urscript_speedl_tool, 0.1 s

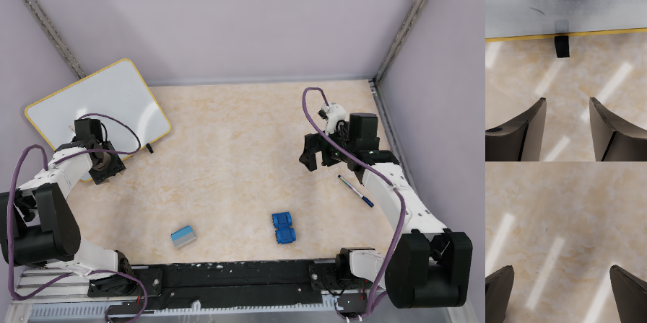R 201 728 446, -43 62 66, 89 15 44, 95. L -429 807 422, -26 89 37, 82 0 57, 41. Camera 874, -2 87 50, 100 2 0

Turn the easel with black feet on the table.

speedl(in_tool([0.000, 0.000, 0.000, 0.00, 0.00, 0.00]), a=5) # right
rq_move(0) # right
speedl(in_tool([-0.003, -0.001, -0.003, 0.02, 0.01, 0.00]), a=5) # left
rq_move(147) # left
